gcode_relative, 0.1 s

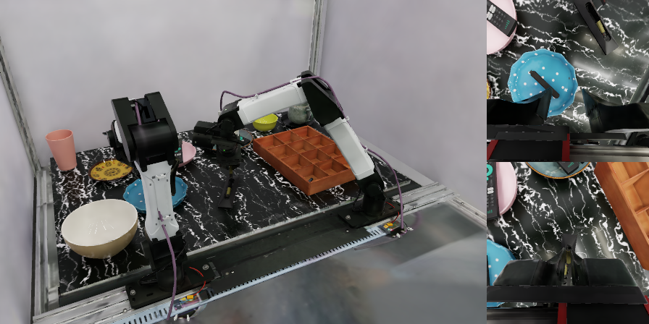R 325 5 79, 67 -33 -67, -40 -91 5, 9. L 298 226 82, 25 -66 -71, -93 -37 2, 65. Camera -633 421 705, 78 -37 -51, -44 -90 0

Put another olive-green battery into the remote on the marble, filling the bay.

T1 G91 G1 X1.0 Y1.5 Z-6.0 A0.2 B-0.6 C-1.5 S0.0
T2 G91 G1 X0.0 Y0.0 Z0.0 A0.0 B0.0 C0.0 S65.0
